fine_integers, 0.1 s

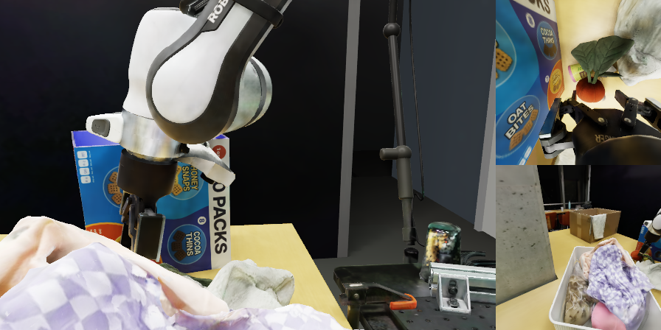R 664 -148 78, 22 -5 -97, -31 94 -12, 88. Camera 538 471 357, -6 -97 -22, -100 6 0
66365,-14779,7791,-4746,28945,-1314,8845

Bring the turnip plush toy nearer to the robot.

67991,-15237,4683,-4701,28695,-1452,8845
